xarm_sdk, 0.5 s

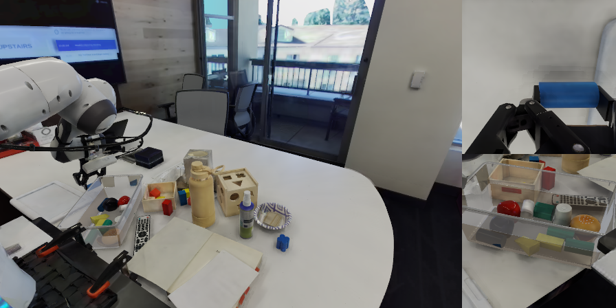R 482 504 36, -1 18 -98, -100 8 2, 62. Camera -10 -539 653, 78 45 -44, 49 -87 -1
arm.set_servo_cartesian([481.6, 503.6, 35.9, 178.6, 10.1, -94.7])
arm.set_gripper_position(597)

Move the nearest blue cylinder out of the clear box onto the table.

arm.set_servo_cartesian([492.2, 501.3, 29.6, 179.6, 10.0, -95.0])
arm.set_gripper_position(204)
